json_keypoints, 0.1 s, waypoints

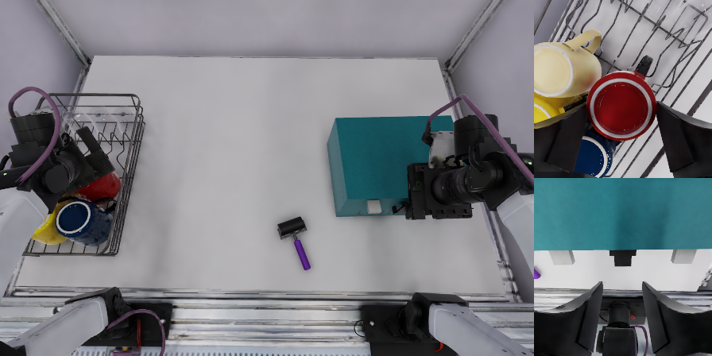R 202 -309 144, 29 1 -96, 3 -100 0, 50. L 290 400 124, 56 36 -75, 54 -84 0, 84. Camera -1 0 728, 43 0 -90, 1 -100 0
{"right": {"points": [167.4, -309.7, 258.5, 201.1, -273.7, 143.7, 203.3, -343.6, 143.7]}, "left": {"points": [223.0, 357.0, 213.6, 318.3, 356.6, 124.1, 261.9, 444.0, 124.1]}}

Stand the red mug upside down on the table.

{"right": {"points": [167.7, -310.0, 258.9, 201.4, -274.0, 144.0, 203.6, -344.0, 144.1]}, "left": {"points": [225.5, 355.2, 280.0, 322.6, 366.9, 199.6, 279.1, 434.6, 197.3]}}
